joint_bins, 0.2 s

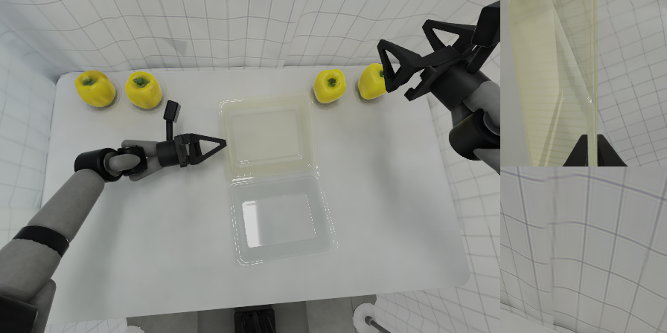R joints -43 76 -66 -110 65 -22 7, 518 -231 290, 91 37 -19, 38 -92 2, 88. L joints -18 38 -37 -69 69 34 -70, 421 82 80, 15 -99 1, -33 -4 94, 4. Camera 239 62 621, 23 -8 -97, -6 -100 6

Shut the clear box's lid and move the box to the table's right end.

128 128 128 128 128 128 128 255 128 129 128 126 128 127 129 1
